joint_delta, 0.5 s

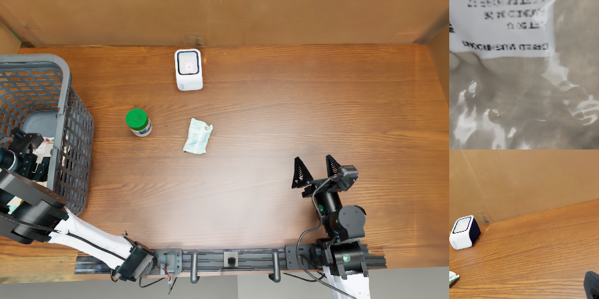R joints 5 2 0 -3 -4 18, 245 -217 180, 99 16 -6, 13 -93 -34, 99. L joints 53 124 110 -83 4 59, 248 548 111, -3 -14 -99, -9 -99 14, 96. Camera 37 40 896, 32 -3 -95, -3 -100 2

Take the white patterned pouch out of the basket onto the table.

L499484529492500493495
